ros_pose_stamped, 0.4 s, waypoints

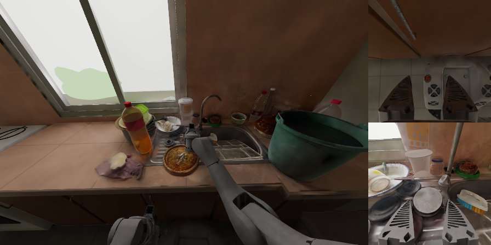R 692 3 8, 82 -2 -57, -4 -100 -2, 111. L 198 228 -303, 17 0 -98, 0 -100 0, 119. Base. Camera 50 28 556, 84 4 -55, 2 -100 -3
right_pose: {position: {x: 0.6924, y: 0.0033, z: 0.0081}, orientation: {x: -0.886, y: 0.024, z: -0.463, w: 0.001}}
right_gripper: {position: 0.1107}
left_pose: {position: {x: 0.1978, y: 0.2282, z: -0.3034}, orientation: {x: -0.996, y: -0.001, z: -0.087, w: 0.002}}
left_gripper: {position: 0.1186}
base: {forward: 0.0000, left: 0.0000, turn_left: 0.000}

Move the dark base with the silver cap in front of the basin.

right_pose: {position: {x: 0.6922, y: 0.0031, z: 0.0043}, orientation: {x: -0.886, y: 0.025, z: -0.463, w: 0.001}}
right_gripper: {position: 0.1119}
left_pose: {position: {x: 0.1979, y: 0.2282, z: -0.3035}, orientation: {x: -0.996, y: -0.001, z: -0.087, w: 0.002}}
base: {forward: 0.0000, left: -0.0002, turn_left: 0.000}
